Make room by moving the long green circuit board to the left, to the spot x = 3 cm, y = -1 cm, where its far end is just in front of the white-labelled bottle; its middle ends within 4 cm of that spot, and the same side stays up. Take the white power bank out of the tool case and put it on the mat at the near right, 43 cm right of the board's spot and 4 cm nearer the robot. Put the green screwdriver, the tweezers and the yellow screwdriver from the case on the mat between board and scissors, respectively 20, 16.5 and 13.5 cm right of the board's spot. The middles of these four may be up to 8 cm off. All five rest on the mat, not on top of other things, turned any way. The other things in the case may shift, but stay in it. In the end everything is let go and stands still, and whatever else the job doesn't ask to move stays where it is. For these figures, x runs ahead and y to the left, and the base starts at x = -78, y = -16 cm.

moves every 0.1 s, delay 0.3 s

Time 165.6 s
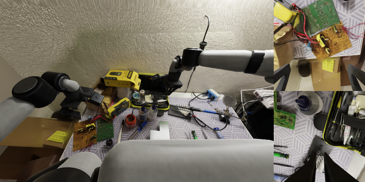C546 R543607351491598484491515598012e600529295 L442600319500600501482501402090e414560232

R477519521490509502500
R485518512492505502500
R489521505493501502500
R492523503492499502500
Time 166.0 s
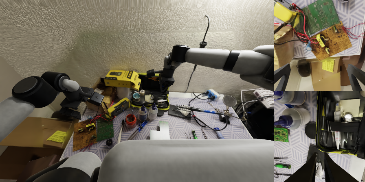C546 R537610359487597480510522597012e592534302 L442600319500600501482501402090e414560232

R497526504492500501500
R494521500493500502500
R492514498497500502500
R494510497
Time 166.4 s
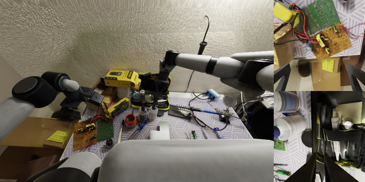C546 R535621362485594469513532594012e583541307 L442600319500600501482501402090e414560232

R497508496e497498501
R497506497e496496501
R497504498
R497501501
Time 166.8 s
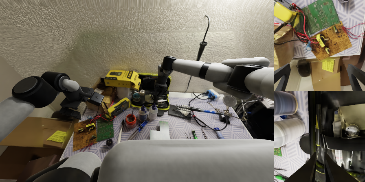C546 R533627361484592465513537592012e580545308 L442600319500600501482501402090e414560232

R497503500
R497504498
R498503498
hold
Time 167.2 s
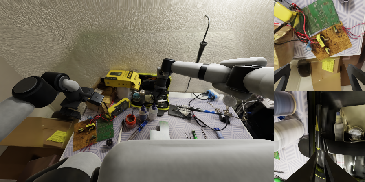C546 R533630360485593465513537592012e579545308 L442600319500600501482501402090e414560232

R498498501
R498498501
R498498500
hold
